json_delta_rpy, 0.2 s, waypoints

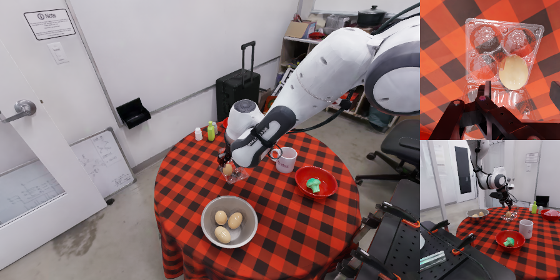R 720 21 102, 25 -8 -96, 28 96 -1, 70. Camera 282 508 760, 59 -51 -63, -69 -72 -7

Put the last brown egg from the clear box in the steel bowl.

{"arm": {"position": {"x": 9.6, "y": -0.5, "z": -17.4}, "rotation": {"roll": 0.0, "pitch": -0.7, "yaw": -3.9}}}
